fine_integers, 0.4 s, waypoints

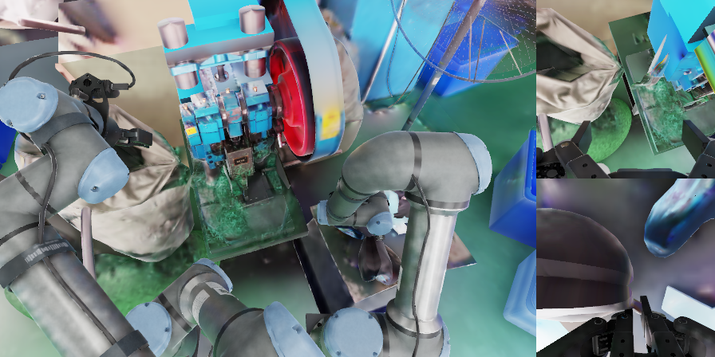R 390 -458 -112, -22 -31 -92, 97 0 -23, 10. L 370 288 463, 48 -2 -88, 0 -100 3, 88. Camera -96 -47 1053, 54 1 -84, 2 -100 0
39043,-45782,-11173,20931,21818,-5921,1000,37049,28842,46313,30216,173,7696,8754

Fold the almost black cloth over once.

39149,-46037,-11279,20420,21668,-5776,3,37049,28842,46316,30217,173,7697,8757
